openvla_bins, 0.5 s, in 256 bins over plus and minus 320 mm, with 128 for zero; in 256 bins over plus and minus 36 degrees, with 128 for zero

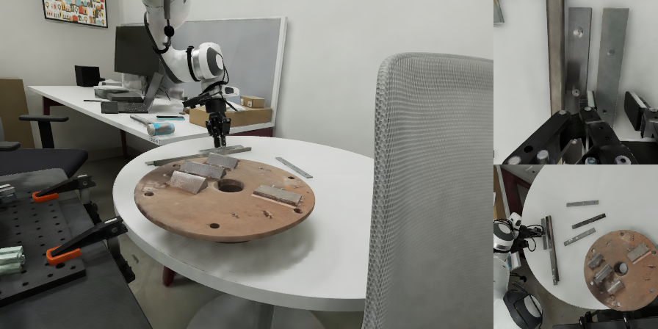R -97 -73 1001, 9 99 13, -64 -4 77, 31. Camera 298, 9 -94 -34

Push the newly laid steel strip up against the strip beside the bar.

132 130 125 128 128 128 94
